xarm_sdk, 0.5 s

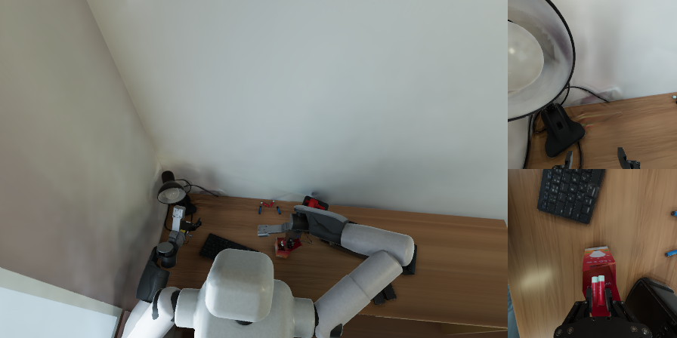R 324 -151 155, 4 5 -100, 100 2 4, 19. L 401 293 127, 81 -10 -58, -13 -99 0, 70. Camera -89 -8 1362, 54 2 -84, 9 -100 3
right.set_servo_cartesian([323.6, -150.7, 155.1, 177.8, -2.7, 91.3])
right.set_gripper_position(235)
left.set_servo_cartesian([400.7, 292.8, 127.1, 179.9, -54.7, -7.2])
left.set_gripper_position(848)

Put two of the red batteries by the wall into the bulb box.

right.set_servo_cartesian([322.8, -150.4, 127.1, 178.2, -2.5, 91.3])
right.set_gripper_position(175)
left.set_servo_cartesian([400.7, 292.7, 127.0, 179.9, -54.7, -7.2])
left.set_gripper_position(849)
